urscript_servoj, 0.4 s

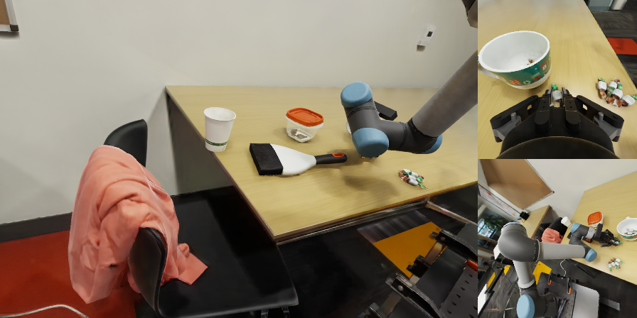R joints -216 -43 109 -181 -129 54, 501 -398 24, -12 -70 -70, -99 17 0, 21. Camera 191 536 421, 60 -61 -51, -63 -76 16
servoj([-3.7775, -0.7467, 1.9029, -3.1535, -2.2554, 0.9469])
rq_move(193)

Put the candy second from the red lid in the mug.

servoj([-3.7781, -0.7616, 1.9057, -3.1419, -2.2550, 0.9461])
rq_move(255)
